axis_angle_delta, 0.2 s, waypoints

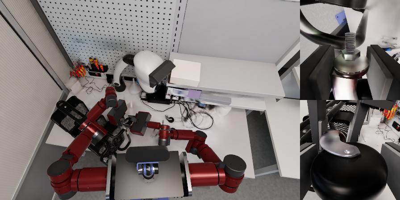R 367 125 436, 35 83 -43, 92 -39 0, 59. L 367 173 423, -30 -11 -95, 87 -43 -23, 29. Camera -95 -1 1496, 51 -2 -86, -4 -100 0

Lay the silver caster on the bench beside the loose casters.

right position: 0.0 0.0 0.0; rotation: -0.17 -0.98 0.00 0.1; gripper: 4.8
left rotation: -0.82 0.43 -0.39 0.1; gripper: 5.4
